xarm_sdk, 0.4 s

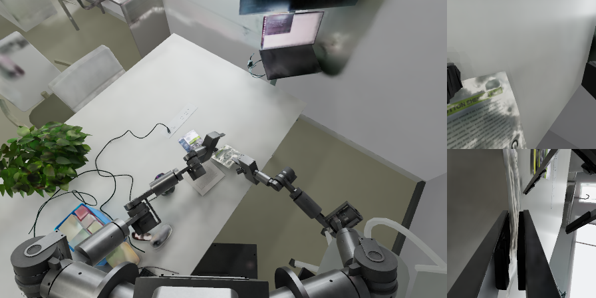R 597 -97 62, 62 65 -44, 30 32 90, 5. L 708 -12 57, 62 -45 -64, 52 -38 77, 95. Camera 38 -46 1321, 44 1 -90, 3 -100 1
right.set_servo_cartesian([596.6, -96.9, 61.5, 116.1, 0.3, 136.2])
right.set_gripper_position(44)
left.set_servo_cartesian([708.0, -11.8, 57.2, 130.0, 0.4, 53.9])
left.set_gripper_position(844)

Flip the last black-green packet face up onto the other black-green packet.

right.set_servo_cartesian([589.4, -104.4, 89.4, 109.5, -3.9, 135.5])
right.set_gripper_position(6)
left.set_servo_cartesian([715.9, 43.1, 125.3, 129.9, 0.4, 53.9])
left.set_gripper_position(850)
